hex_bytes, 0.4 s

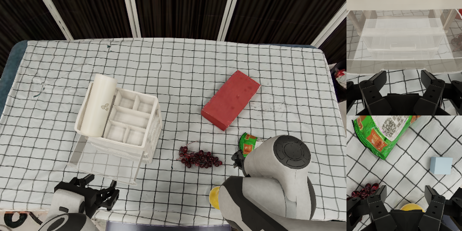R 221 762 103, 0 100 0, 56 0 -83, 65. L -218 708 81, 18 73 66, 96 0 -26, 62. Camera 849, -1 93 38, 100 1 0

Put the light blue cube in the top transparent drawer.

929A428287F57F78633CF800800800800800800457
